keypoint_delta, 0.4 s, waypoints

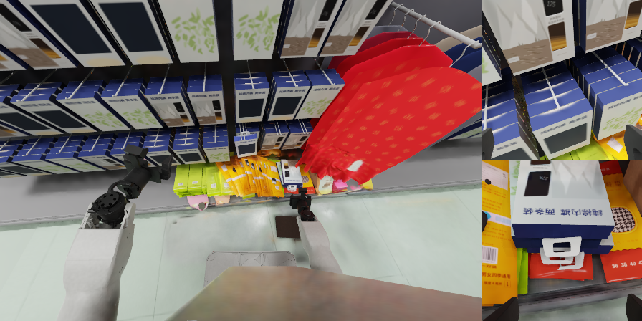R 358 927 326, 14 59 80, 99 -13 -7, 70. L -288 443 304, 17 25 95, 96 17 -21, 89. Base. Camera 1099, 0 85 53, 100 0 0

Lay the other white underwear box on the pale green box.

R497492479496503498505502498 L500500500500500500500501500 B500500499
